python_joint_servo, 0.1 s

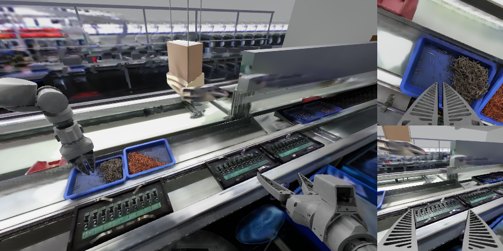R joints -144 5 9 -166 5 -24 8, 215 -260 186, 93 0 -36, 0 -100 -1, 119. L joints -43 73 135 -81 -174 37 63, 328 465 77, 0 0 -100, 72 -69 0, 9. Base. Camera -116 26 595, 84 2 -54, 1 -100 -1
right.servo_j([-2.506, 0.088, 0.161, -2.904, 0.092, -0.415, 0.136])
right.gripper.move(0.119)
left.servo_j([-0.751, 1.266, 2.349, -1.410, -3.035, 0.649, 1.100])
left.gripper.move(0.009)
base.move(0.000, 0.000, 0.000)

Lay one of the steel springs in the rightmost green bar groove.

left.servo_j([-0.774, 1.245, 2.418, -1.397, -3.048, 0.643, 1.060])
left.gripper.move(0.010)
